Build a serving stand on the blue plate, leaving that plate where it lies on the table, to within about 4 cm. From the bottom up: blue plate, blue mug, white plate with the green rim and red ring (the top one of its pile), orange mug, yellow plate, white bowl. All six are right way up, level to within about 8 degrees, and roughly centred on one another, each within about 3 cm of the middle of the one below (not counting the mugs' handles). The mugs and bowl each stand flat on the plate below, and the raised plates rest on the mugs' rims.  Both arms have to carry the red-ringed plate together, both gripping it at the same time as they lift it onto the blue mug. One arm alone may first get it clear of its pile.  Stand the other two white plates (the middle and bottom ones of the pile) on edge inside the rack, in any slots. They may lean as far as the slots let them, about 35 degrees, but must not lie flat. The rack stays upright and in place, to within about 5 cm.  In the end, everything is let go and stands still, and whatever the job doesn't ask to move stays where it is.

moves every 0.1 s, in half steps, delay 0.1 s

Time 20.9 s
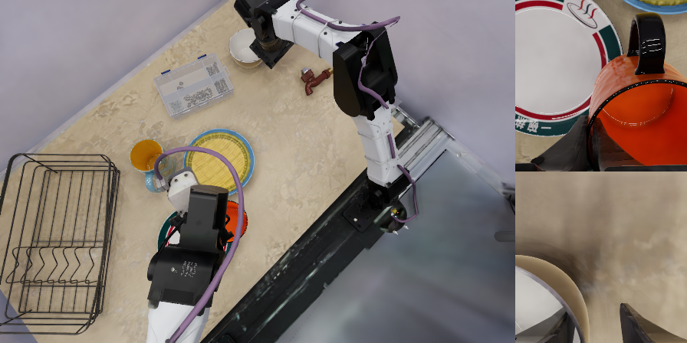C576 R505687380516590540569519430036 L473654257481592534587499550004

R487450493 L564496526498488504497
R484450497 L551498518498490502497
R484440495504498504500 L553502517498490502497
R487432493 L551502514496488502497
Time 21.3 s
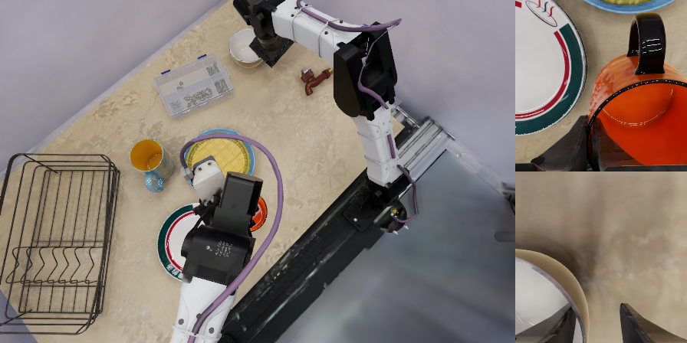C576 R505685379516591539569518430036 L483654262481592534586499550004

R485418491506500504500 L558502523496488504497
R487426493506500504500 L545502518498490504497
R487426485505494508500 L549506512496492504497
R492422479503490510500 L547508512496490504497
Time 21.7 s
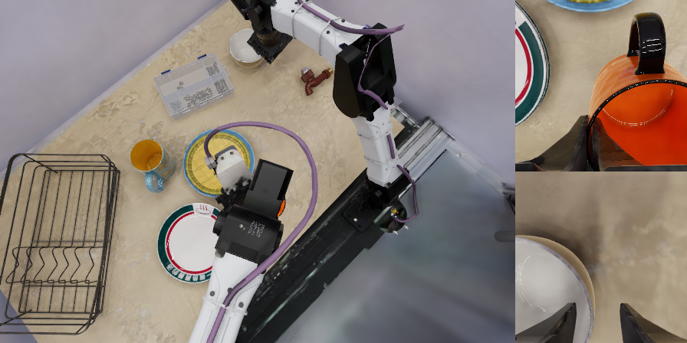C576 R504680378516591539570517431036 L493655267481592534586499552004

R490412475505484514500 L556508525498490504497
R490420477505486514500 L539508517498490504497
R490430457500476518500 L539522511497492506497
R487444441498468522500 L537530509496492506497
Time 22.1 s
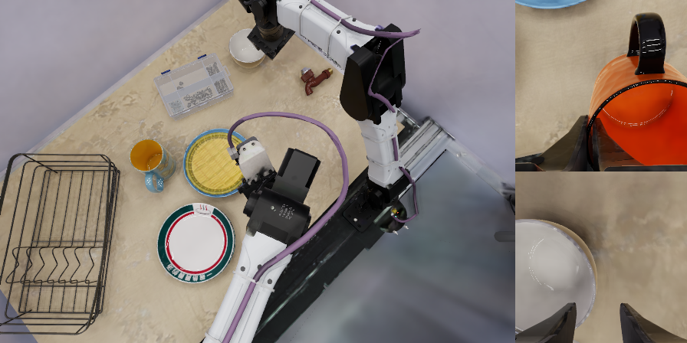C576 R504673377512590541572520434036 L502657272481592534585498553004

R487458441496466522500 L529526511497492506497
R477452436502460528500 L519542510497492506497
R468448433505454535500 L506554503497492506497
R469458415503448538500 L498546502501492506497
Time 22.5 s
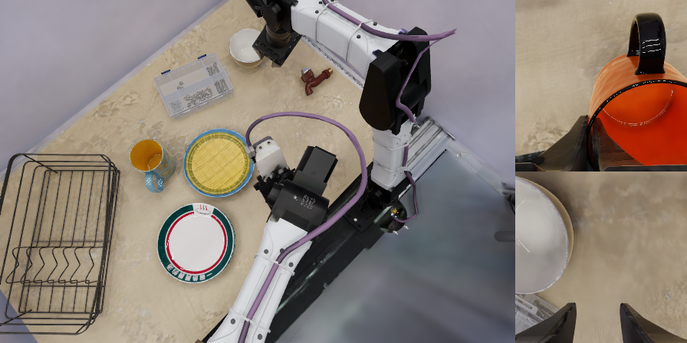C576 R506670366502593537580521444036 L510663274481593532585500553004

R464456411503444540500 L492544501501494506497
R459458416504442545500 L486540497499494506497
R459462418504442545500 L486534495499494506497
R458470424504442545500 L486532495499494506497
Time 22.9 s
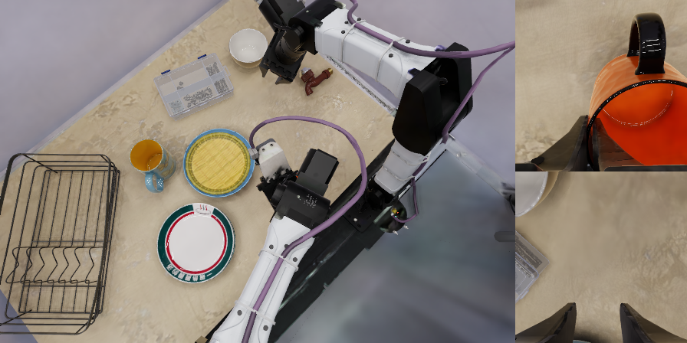C576 R506668351482593532587530461036 L511667275481593533585499553004

R458472432506442547500 L484532495497494506497
R457474436506442547500 L485532493497494506497
R457476436506442547500 L485532493497496506497
R457474434506440549500 L483530490497496506497
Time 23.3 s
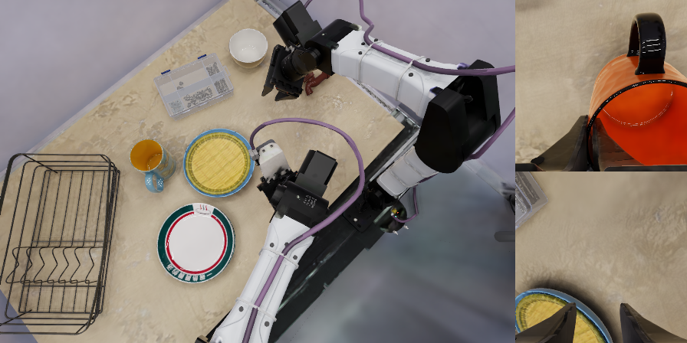C576 R505669339462590523589542482036 L512670276481592533585498553004

R457474434506442549500 L483528490497496508497
R459476434506442549500 L485524491497496506497
R461474438508444549500 L485522491497496506497
R465470459508456543500 L483520490497496508497
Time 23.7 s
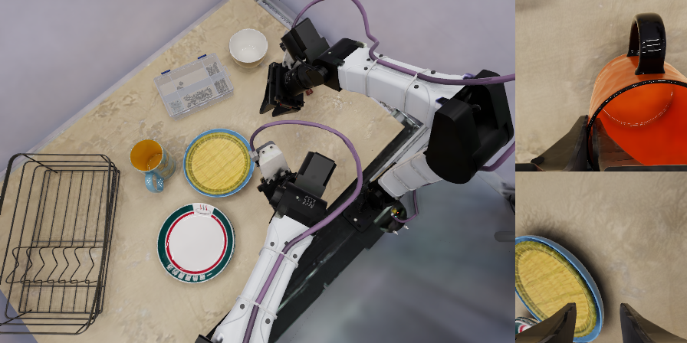C576 R502671328445583509584555502036 L512672276481592534584498553004

R467470463509458541500 L483518488495496508497
R469468467509462539500 L483518488495496508497
R471472465507464539500 L483518488495496508497
R476472472505470533500 L483516488497496508497
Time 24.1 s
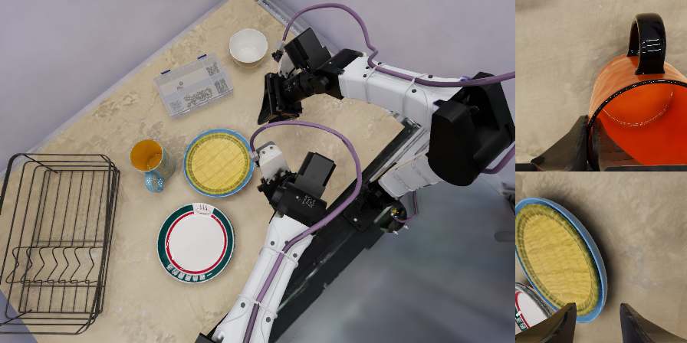C576 R500672322436576499575564515036 L512673276481592533584498553004

R476468476505474533500 L485514489497496506497
R478468480505476531500 L487510491498496504497
R480474478504476528500 L492502497
R480474476504476528500 L496498500
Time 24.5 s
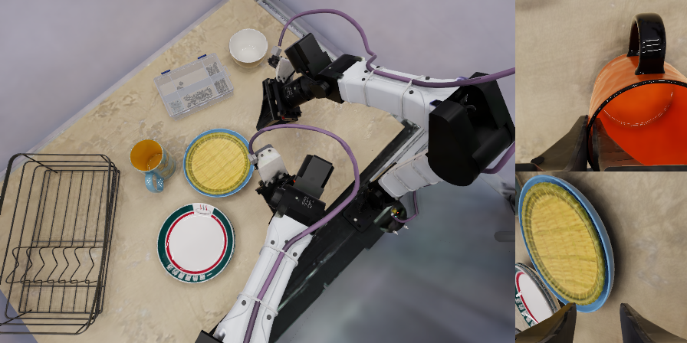C576 R499672318430571493569569522036 L510675275478592532584501554004

R480476476504476526500 L496498500
R482478478502478526500 L496498498
R483478483502482522500 L496498498
R485478489502486520500 L496498498
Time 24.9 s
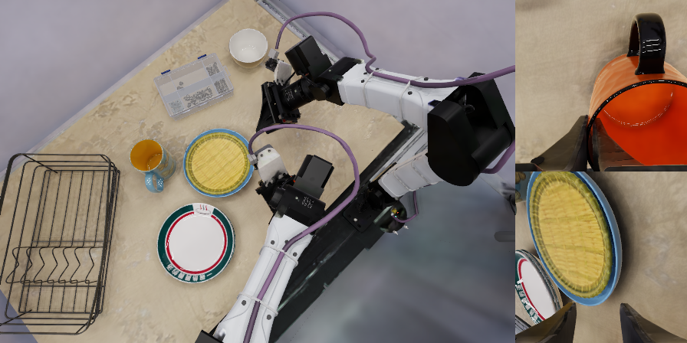C576 R498671316427568488563573527036 L510675275478592532584501555004

R487480491501488516500 L496498498
R487482491501490516500
R487482491501490514500
R489484493501492512500
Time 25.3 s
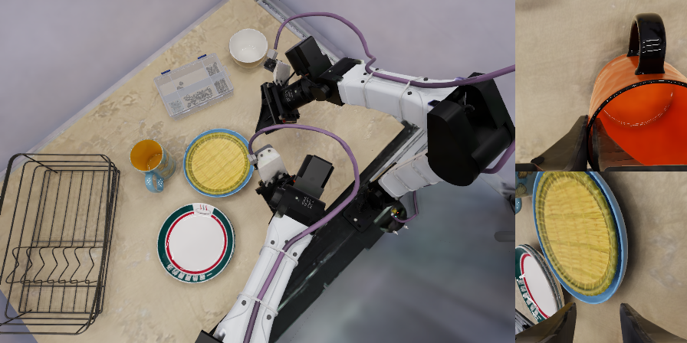C576 R497670315425565487560575529036 L510675275478592532584501555004

R492488495499494508500
R496492498499498506500
R498496498
hold
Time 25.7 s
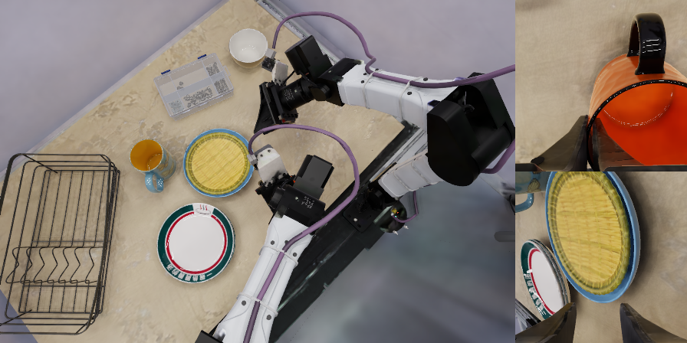C576 R496669314423562484556577531036 L510675275478592532583501555004

hold
hold
hold
L498500498500500502533
L498500498500500502533
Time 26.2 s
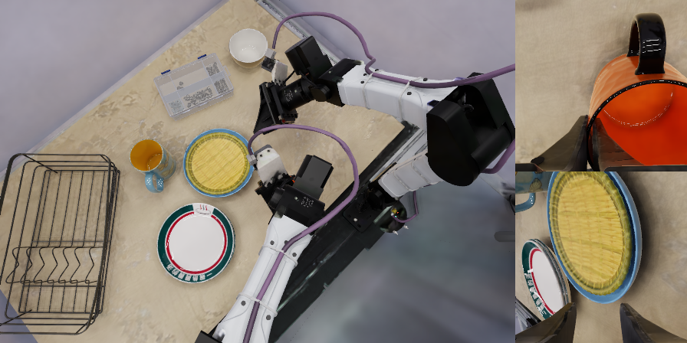C576 R496669314423561484555578531036 L510675275478592532583501555006

L500500498500500502528
hold
L504498498
L504498498
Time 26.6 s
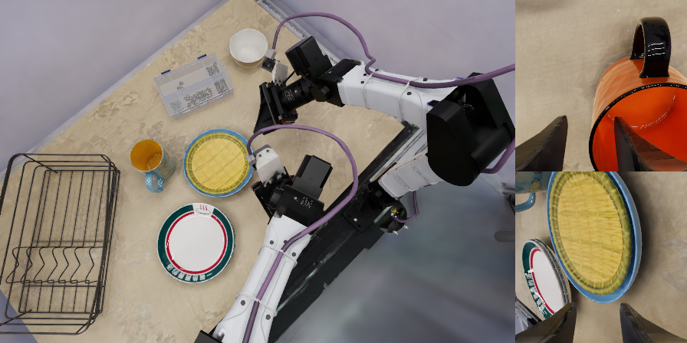C576 R496669314423561484555578530036 L509675275477592532583501556036

L504498498
L504494498
L504490498
L506472497
L508454497
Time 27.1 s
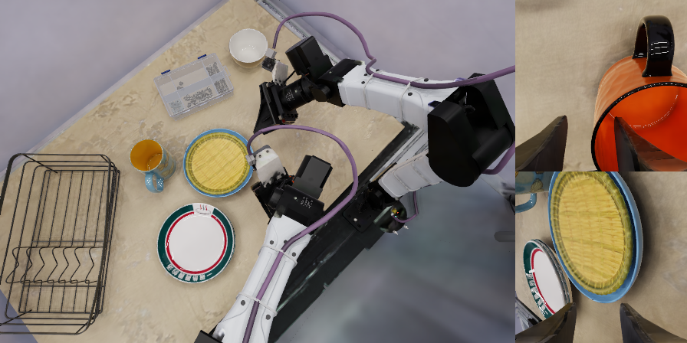C576 R496668314422561484555578530036 L509675274476592531583502556036

L512432497
L516414495
L513410493
L505414490
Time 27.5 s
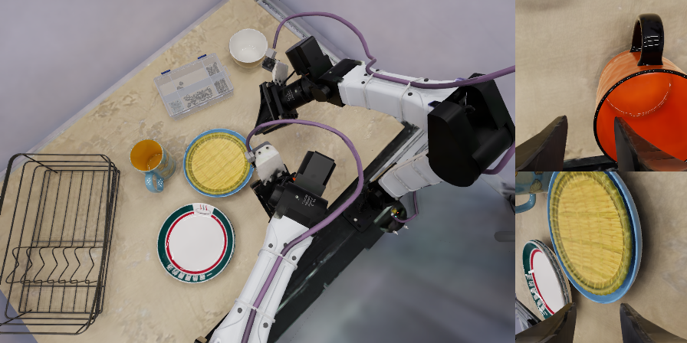C576 R496669314423561485556578530036 L509667274477592532583502556036

L478434494502502502500
L452452500503502506500
L429472510503504508491
L410488520505504508491
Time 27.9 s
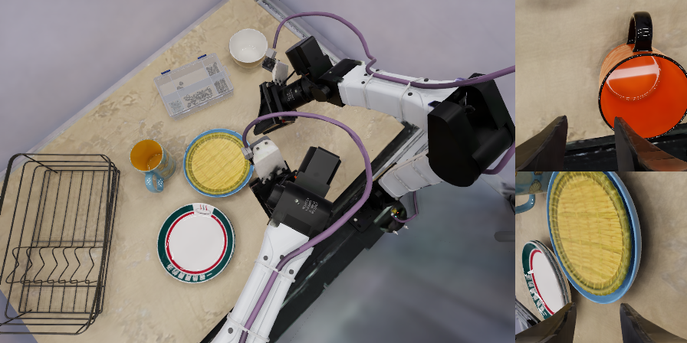C576 R496669315423562485556577530036 L507657274477591534583500556035

L399504527505504508493
L433510526505506506500
L443510533508508505491
L444510539512510505491
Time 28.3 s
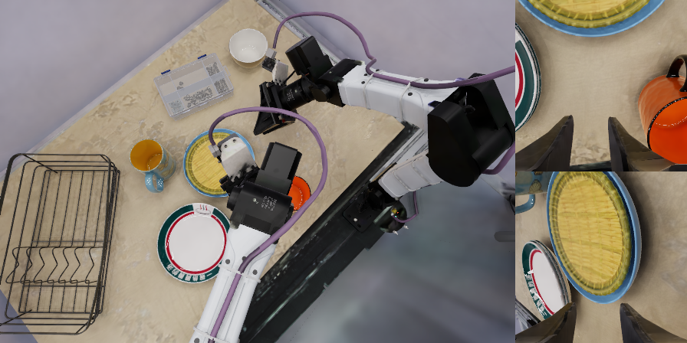C576 R496669315423562485556577530036 L492657275473590533581503558026

L428514542512508505493
L439510537510506503500
L440508543514508503491
L442510543516510501491
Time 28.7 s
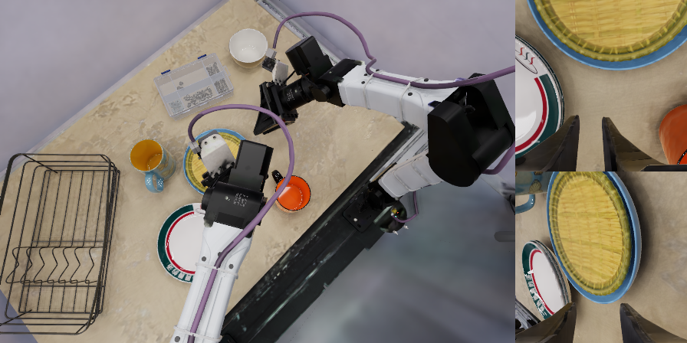C576 R496669315423562485556577530036 L482659277470589534581505558018

L444512539516510501494
L436512547518508502491
L435512555520510502492
L435518559520512502500
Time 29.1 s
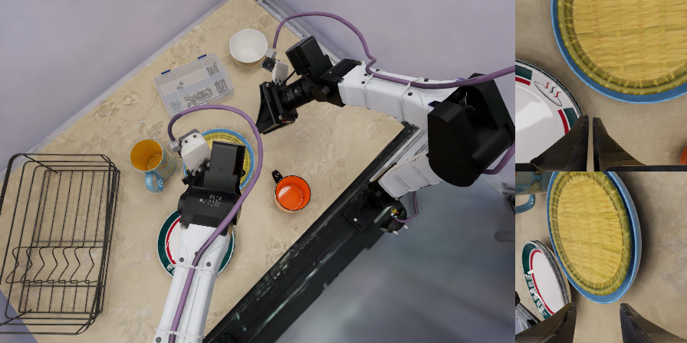C576 R496669315423562485556577530036 L470662281468587538581505558002

L456512550516512499500
L463510551516512499500
L474510550516512499500
L474516548516512499500
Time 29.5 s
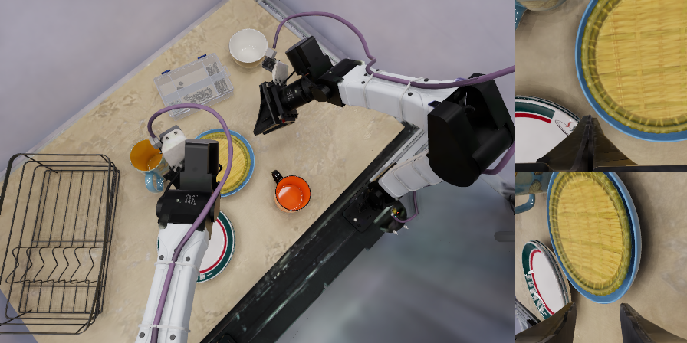C576 R496669315423562485556577530036 L460663285466584543581504558000

L472520544514510499500
L476520540512510497500
L485518539510510497500
L491520535508510497500
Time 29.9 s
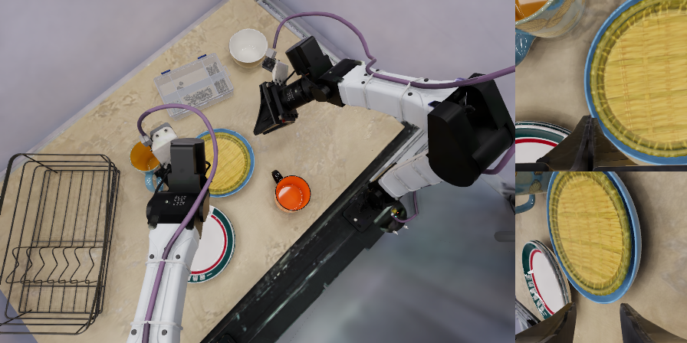C576 R496669315423562485556577530036 L455664288465581547582502558000

L493522534508510499500
L493526532506510499500
L491528529504510498500
L491528529504510496500
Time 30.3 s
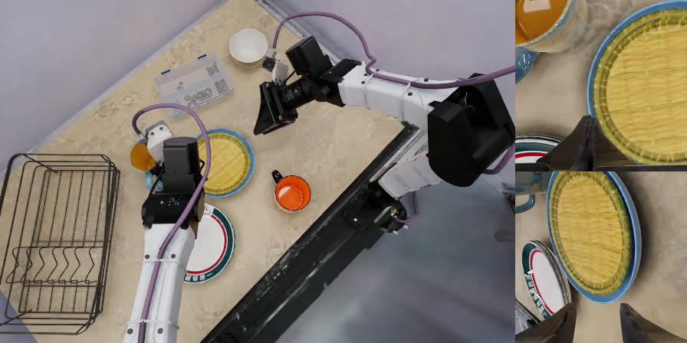C576 R496669314423562485556577530036 L453664290465579550582501557000

L496530526504508496500
L502532524502508496500
L506532521500508496500
L508528521500508496500
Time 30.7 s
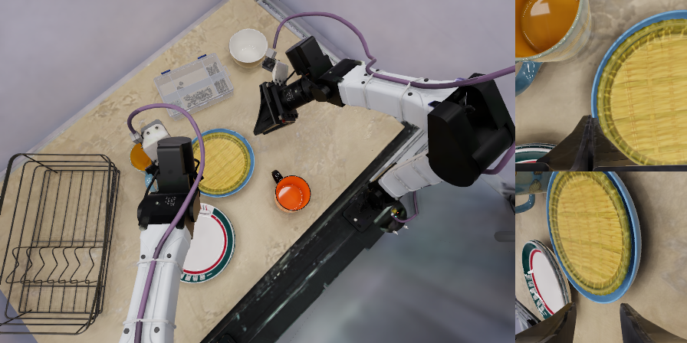C576 R496669314423562485556577530036 L451664291465578551582500557000

L508528521500508496500
L508528521500508496500
L506526519500508496500
L505514512500506498500
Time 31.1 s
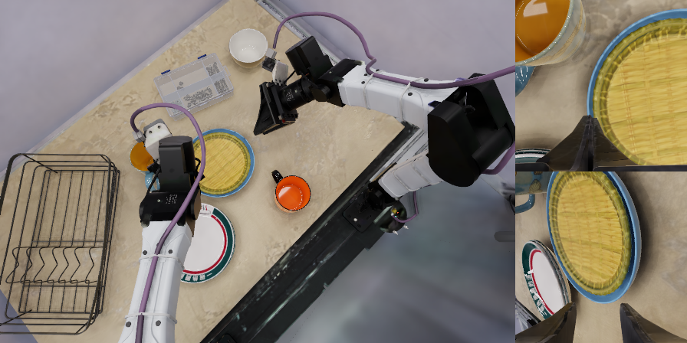C576 R496669314423562485556577530036 L451666292466579551583500555000

L501502506
L500496502
L500496500
hold
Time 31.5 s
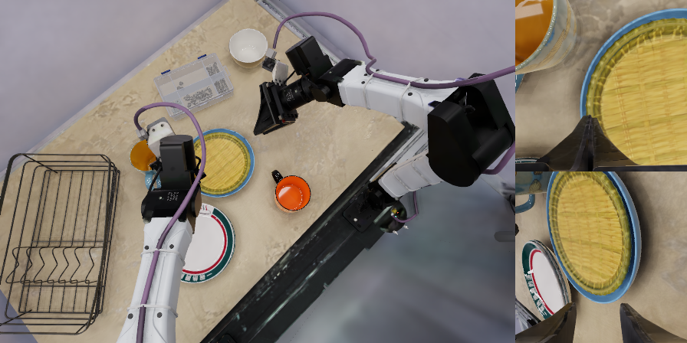C576 R496669314423562485556577530036 L452668294468579552585499553000

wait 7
L496522496
L493542493
L492542495
L492540505
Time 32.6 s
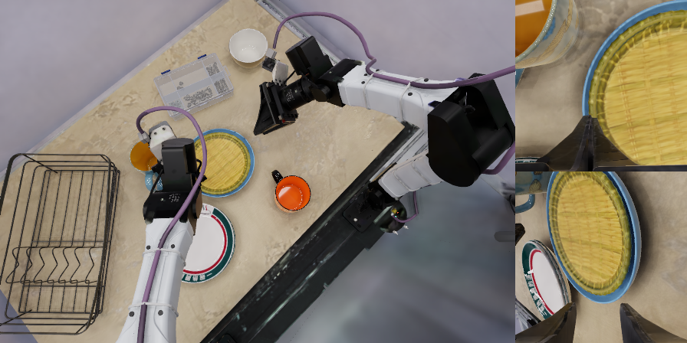C576 R496669314423562485556577530036 L452672292468580550585500553000

L495532516508500501500
L497538516506500501500
L497536512
L497532514
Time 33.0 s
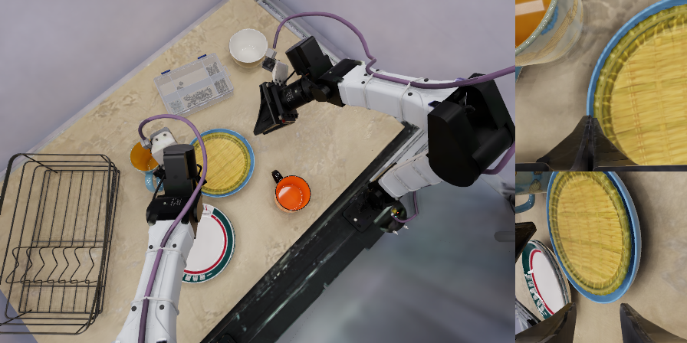C576 R496669314423562485556577530036 L451676291468580551584499554000

L497526514
L499526512
L499530510
L499530508
